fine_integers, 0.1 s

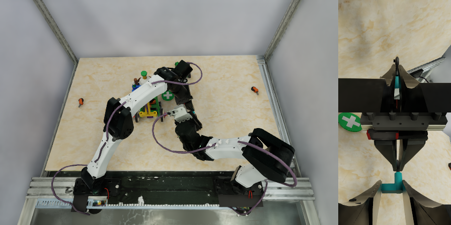R 292 -111 113, 97 1 -25, 13 -87 47, 32. L 338 -118 109, 4 -48 -88, 14 -87 48, 5. Camera -158 -46 946, 49 4 -87, 1 -100 -4
29196,-11149,11340,22007,5808,17001,3198,33789,-11789,10902,26310,1943,89,537

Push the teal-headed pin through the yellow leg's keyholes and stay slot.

29189,-11156,11344,22009,5815,16996,1926,33782,-11795,10904,26309,1944,86,0
